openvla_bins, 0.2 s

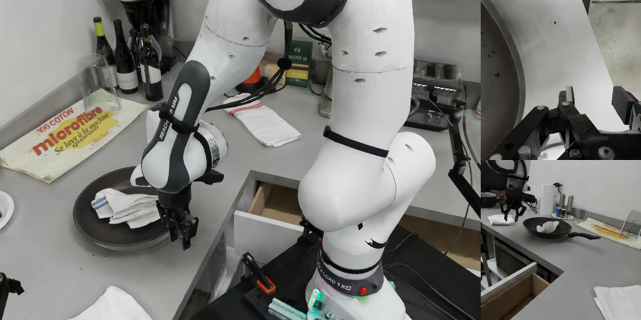R -146 194 995, 2 89 45, 69 31 -65, 45. Camera 1088, 0 -78 -62

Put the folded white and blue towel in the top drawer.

110 138 115 123 167 156 129
